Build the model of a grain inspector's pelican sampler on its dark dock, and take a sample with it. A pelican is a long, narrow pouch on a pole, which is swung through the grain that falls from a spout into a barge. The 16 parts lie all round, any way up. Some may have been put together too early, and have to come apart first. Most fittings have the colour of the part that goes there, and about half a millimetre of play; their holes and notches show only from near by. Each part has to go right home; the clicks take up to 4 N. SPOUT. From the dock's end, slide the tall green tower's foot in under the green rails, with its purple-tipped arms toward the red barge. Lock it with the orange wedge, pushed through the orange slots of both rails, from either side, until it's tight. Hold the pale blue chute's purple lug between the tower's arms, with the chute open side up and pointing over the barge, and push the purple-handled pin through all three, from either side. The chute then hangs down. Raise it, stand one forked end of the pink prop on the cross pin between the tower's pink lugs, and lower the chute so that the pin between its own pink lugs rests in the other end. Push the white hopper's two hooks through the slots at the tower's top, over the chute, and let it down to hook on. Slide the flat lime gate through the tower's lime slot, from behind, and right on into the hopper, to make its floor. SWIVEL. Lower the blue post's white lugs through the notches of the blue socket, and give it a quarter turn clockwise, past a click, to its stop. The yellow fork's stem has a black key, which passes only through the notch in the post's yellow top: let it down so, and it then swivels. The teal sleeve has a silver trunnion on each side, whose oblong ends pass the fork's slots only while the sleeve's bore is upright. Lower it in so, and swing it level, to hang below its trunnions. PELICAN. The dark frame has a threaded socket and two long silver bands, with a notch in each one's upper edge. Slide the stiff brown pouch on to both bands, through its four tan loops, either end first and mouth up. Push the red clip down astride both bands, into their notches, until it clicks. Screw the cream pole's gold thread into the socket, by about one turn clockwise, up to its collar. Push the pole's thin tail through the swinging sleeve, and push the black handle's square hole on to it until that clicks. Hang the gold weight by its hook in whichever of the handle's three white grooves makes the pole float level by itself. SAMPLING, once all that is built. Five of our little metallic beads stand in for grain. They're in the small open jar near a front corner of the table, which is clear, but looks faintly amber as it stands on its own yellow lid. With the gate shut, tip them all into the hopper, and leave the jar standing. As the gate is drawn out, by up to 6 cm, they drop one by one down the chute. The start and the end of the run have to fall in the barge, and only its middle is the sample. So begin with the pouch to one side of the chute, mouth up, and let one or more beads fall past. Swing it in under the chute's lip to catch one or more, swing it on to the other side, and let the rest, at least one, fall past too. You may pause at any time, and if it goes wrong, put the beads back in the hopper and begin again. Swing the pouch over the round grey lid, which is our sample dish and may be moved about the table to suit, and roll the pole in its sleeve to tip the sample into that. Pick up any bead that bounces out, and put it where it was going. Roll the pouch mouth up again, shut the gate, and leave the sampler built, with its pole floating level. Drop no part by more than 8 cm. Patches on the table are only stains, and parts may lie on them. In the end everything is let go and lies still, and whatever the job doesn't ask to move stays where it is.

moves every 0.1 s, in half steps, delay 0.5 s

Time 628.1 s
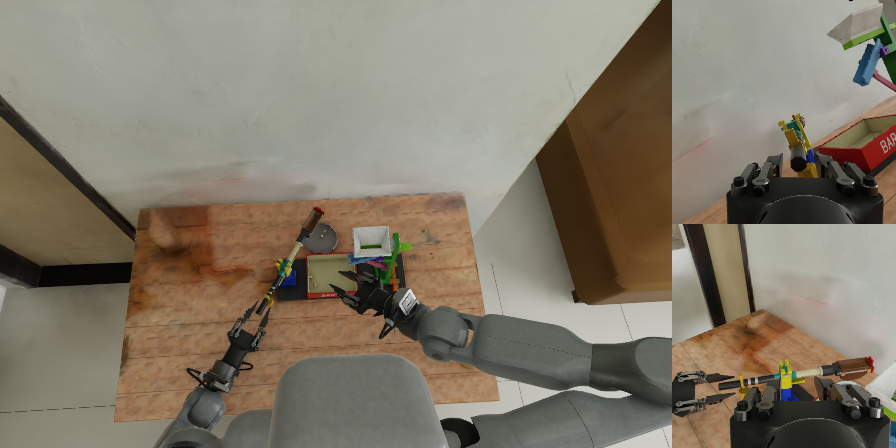C564 R501753335431550552560500580040e631674269 L454793331544498590583540461038e396750190

R470548512
R472546512
R467550522e459540551
R460562527e450550556
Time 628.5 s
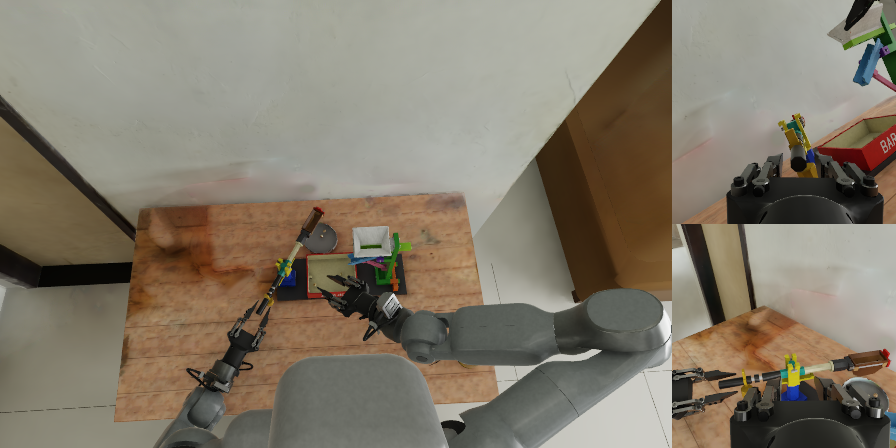C564 R494763337431549553561501579040e621673287 L454793331544498590583540461038e396750190

R470544516
R470544514
R465550521
R462558525
